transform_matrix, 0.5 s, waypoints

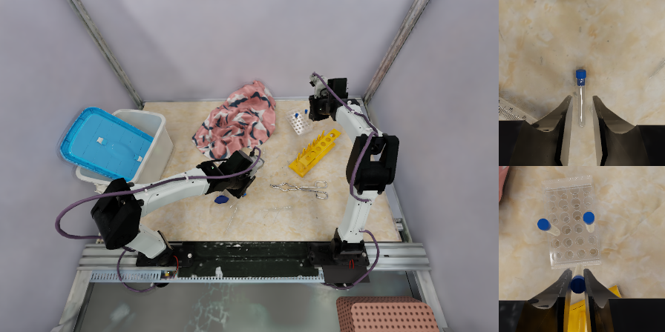R 544 -268 123, 68 25 -69, 33 -94 -2, 11. L 228 31 71, 34 -36 -87, -71 -70 2, 20. Camera -107 -23 859, 48 3 -87, 0 -100 -3
right matrix: 0.652 0.329 0.683 0.544 0.213 -0.944 0.251 -0.268 0.727 -0.018 -0.686 0.123; gripper: 0.011
left matrix: 0.616 -0.713 0.336 0.228 -0.614 -0.701 -0.362 0.031 0.494 0.017 -0.869 0.071; gripper: 0.020

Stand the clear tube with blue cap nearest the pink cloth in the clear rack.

right matrix: 0.622 0.308 0.720 0.564 0.219 -0.951 0.218 -0.277 0.752 0.022 -0.659 0.124; gripper: 0.000
left matrix: 0.616 -0.712 0.337 0.228 -0.613 -0.702 -0.364 0.030 0.496 0.017 -0.868 0.072
